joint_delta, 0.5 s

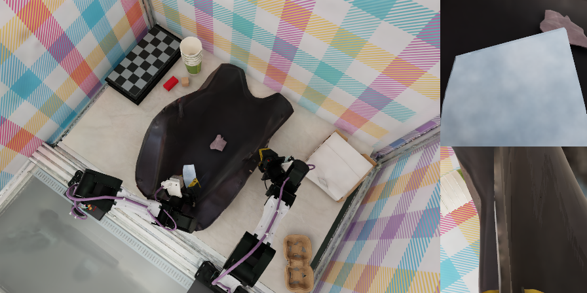R joints 0 107 70 -5 -52 78, 463 -170 165, 46 79 -41, -53 -13 -84, 8. L joints -75 116 59 -21 -71 -99, 245 9 72, 93 18 -32, 29 -89 36, 56. Camera 110 -223 1293, 24 16 -96, 55 -83 0

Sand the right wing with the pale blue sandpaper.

R500500500500500500492 L500492497484498496461
